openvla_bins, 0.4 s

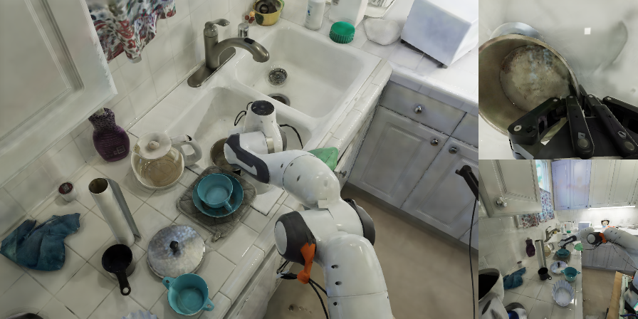R 31 25 1434, -11 51 85, 79 56 -24, 6. Camera 1215, 0 -59 -81

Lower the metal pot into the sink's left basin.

128 129 128 127 128 128 92
